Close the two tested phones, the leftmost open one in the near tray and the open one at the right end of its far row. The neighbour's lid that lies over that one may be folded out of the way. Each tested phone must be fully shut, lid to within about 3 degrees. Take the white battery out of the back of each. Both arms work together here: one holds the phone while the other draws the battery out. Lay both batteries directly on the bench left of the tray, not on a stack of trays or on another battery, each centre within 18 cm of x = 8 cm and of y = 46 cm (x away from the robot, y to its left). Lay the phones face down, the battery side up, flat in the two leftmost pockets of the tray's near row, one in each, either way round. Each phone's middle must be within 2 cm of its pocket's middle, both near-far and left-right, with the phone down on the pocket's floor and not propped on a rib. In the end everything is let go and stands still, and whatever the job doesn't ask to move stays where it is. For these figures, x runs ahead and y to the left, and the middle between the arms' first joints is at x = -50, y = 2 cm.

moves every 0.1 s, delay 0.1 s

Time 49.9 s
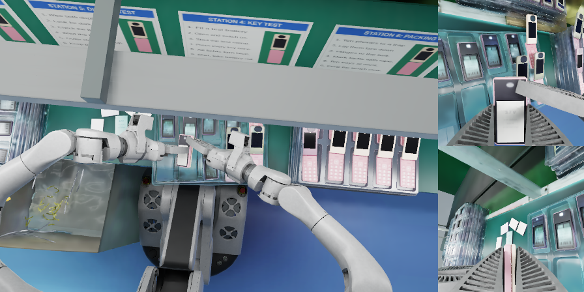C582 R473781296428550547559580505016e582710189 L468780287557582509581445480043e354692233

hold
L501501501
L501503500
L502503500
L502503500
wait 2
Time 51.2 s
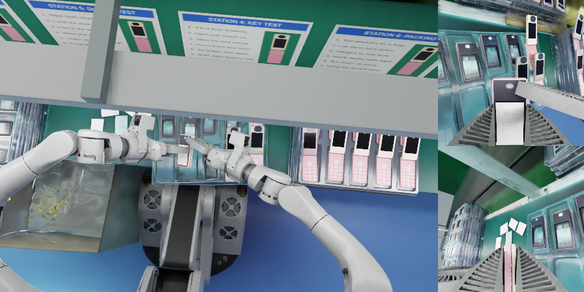C582 R474781296428551547560580505016e582710189 L469781287557581509581445481038e355693233

L500500499500500500491
L500500499500500500495
L500500499500500500495
L500500500500500500495
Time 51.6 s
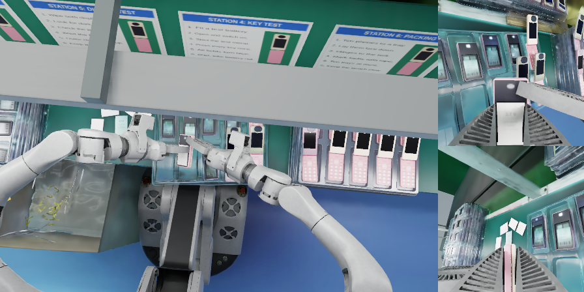C582 R474781296428551547559580505016e582710189 L469781287557581509581445481038e354693233

L500500500500500500506
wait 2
L498497499
L496494499
L490486499
R502501501 L486479500
R502501501 L476483502500500503500
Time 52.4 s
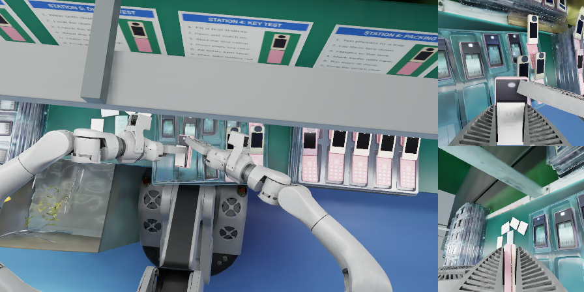C582 R473780295427550547559580505016e582710189 L465778286557582509582445482038e353691232

L467490504500500506500
L477495504500499504500
L479504504500499504500
L473513504499499507500e502489499
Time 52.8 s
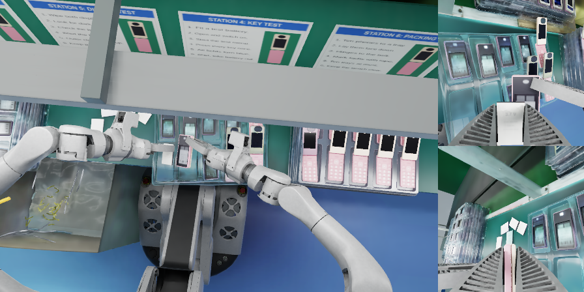C582 R473781295427550547559580505016e582710189 L455776287551585509585451482038e351688230

L469515506499499508500e504487501
L471507511501499507500
L471511508500500507500
L470514506499500508500
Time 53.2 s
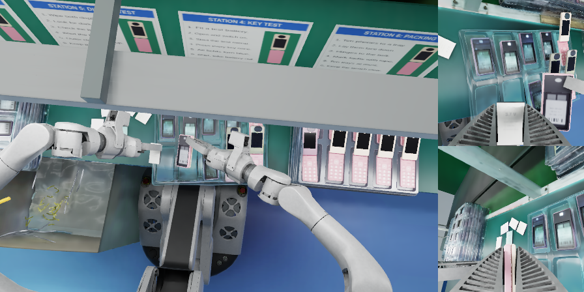C582 R473781296428551547559580505016e582710189 L442783289541591508590460485038e352685230

L470515506499499508500e506490503
L469515506499499508500e507488503
L472508510500499508500
L472510509500499508500
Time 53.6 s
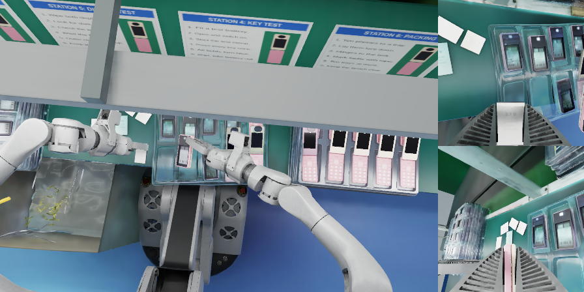C582 R473781296428551547559580505016e582710189 L429790291530595506595471487038e354683231

L470515506499500508500
L470515505499500508500e509492505
L470516505499499508500e511490506
L472510510500499508500
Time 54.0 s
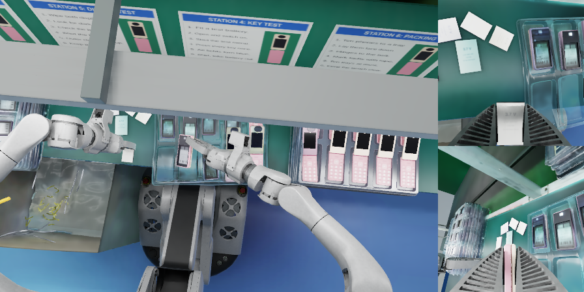C582 R473780296428550547559580505016e582710189 L417798292518598504598482489038e357682233

L473511509500500507500
L471515506499500508500
L470519504499499508500e512497508
L474517504499499507500e512495507
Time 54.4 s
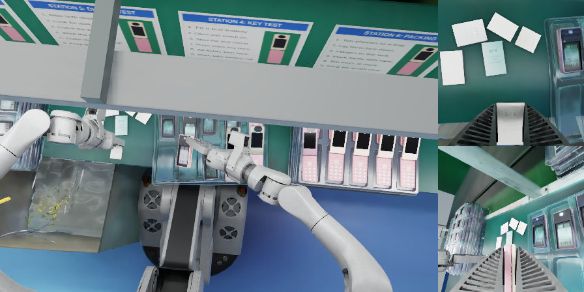C582 R473780296428550547559580505016e582710189 L404805294507600502599493490038e360681235

L479513509501500505500
L478519508500500504500
L484518502499500503500
L488520500
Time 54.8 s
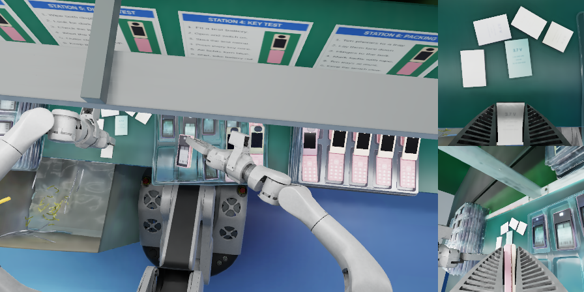C582 R473780296428550547559580505016e582710189 L395811297501600503600500491038e363683237

L491522500e505507505
L492520500e505506504
L495514504
L497512504
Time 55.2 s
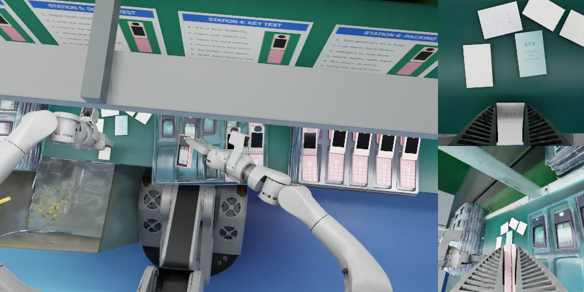C582 R473780296428550547559580505016e582710189 L392819297500600502600500490038e364685239

L497512502
L498509502
L500507502
L501505503
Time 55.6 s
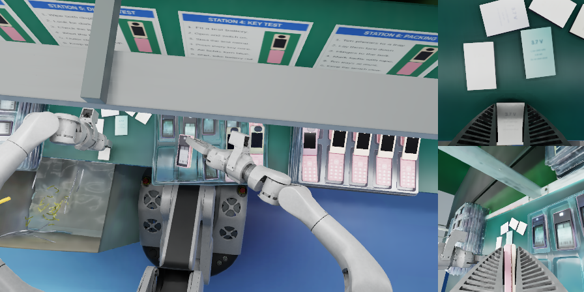C582 R473780296428550547559580505016e582710189 L390823297500600502600500490038e364688239

L501504503
L502504503
L502504503
L502504503
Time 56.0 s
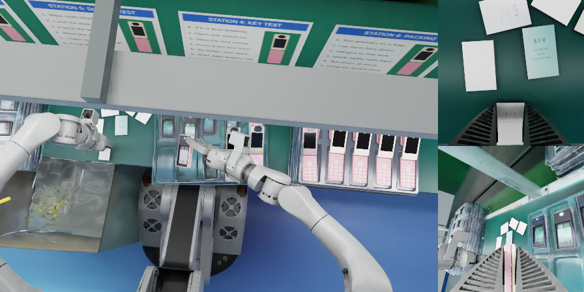C582 R473780296428550547559580505016e582710189 L390825297500600502600500490038e365689240

L502503503
L502501503
L502500503
L502499503
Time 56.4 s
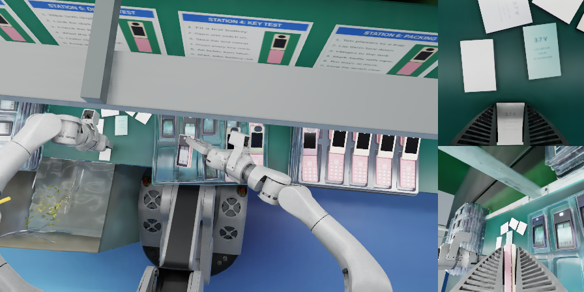C582 R473780296428550547559580505016e582710189 L390826297500600502600500490038e365689240

L502499503
L502499503
L502499503
L502499502
L501499501
hold
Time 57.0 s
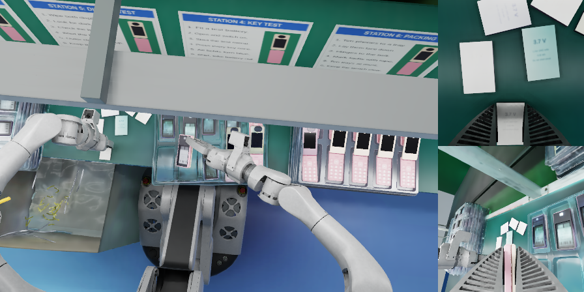C582 R473780296428550547559580505016e582710189 L390826297500600502600500490038e365689240

L501500501500500500525
L500500501500500500525
L500500500500500500516
hold
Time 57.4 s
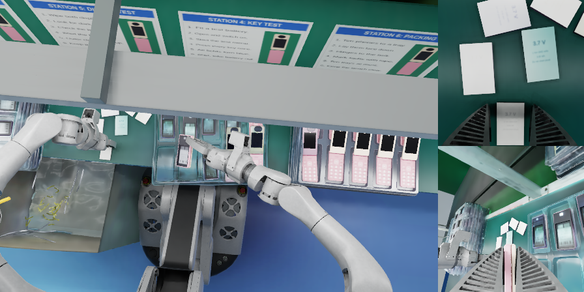C582 R473780296428550547559580505016e582710189 L390826298500600503600500490059e365689240

hold
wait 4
L501488500
L502477500
L506460499
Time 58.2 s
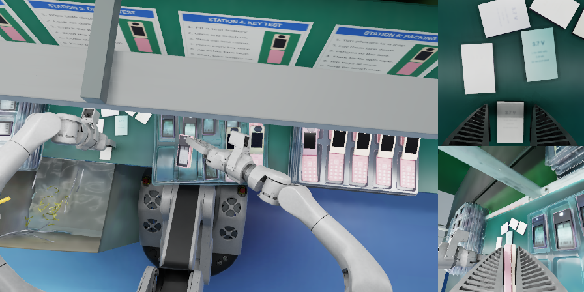C582 R473780296428550547559580505016e582710189 L391824298500600503600500491060e364688240

L509450498
L520448498502500497500
L528452497505500495500
L531465495506499493500
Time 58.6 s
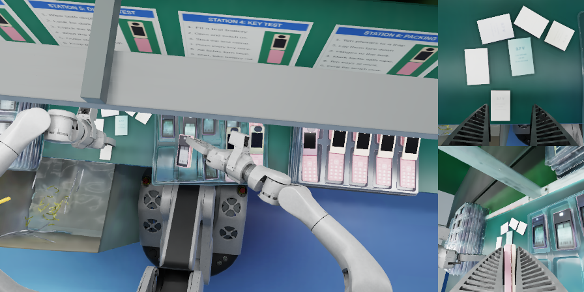C582 R473780296428550547559580505016e582710189 L399803296504600505599497490060e360679234

L531475495506499492500
L530480494506499493500
L532481494506499492500e487490484
L534482494506499491500e488491484
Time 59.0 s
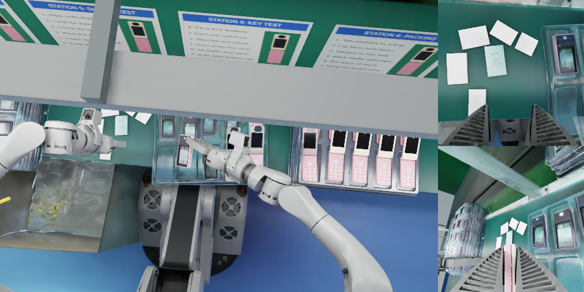C582 R473780296428550547559580505016e582710189 L411796293514598513599487491060e354675227

L533480496506499492500
L532482495506499492500
L533483493506499492500
L533483494507500492500
